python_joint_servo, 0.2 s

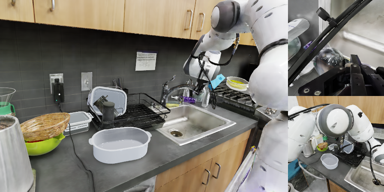R joints -39 44 -12 -97 27 171 -68, 497 -624 289, 31 -42 -85, 12 91 -41, 0. Camera 29 532 615, 60 -74 -30, -76 -65 8
arm.servo_j([-0.674, 0.761, -0.211, -1.686, 0.464, 2.985, -1.182])
arm.gripper.move(0.000)

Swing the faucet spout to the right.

arm.servo_j([-0.672, 0.771, -0.217, -1.670, 0.437, 2.989, -1.190])
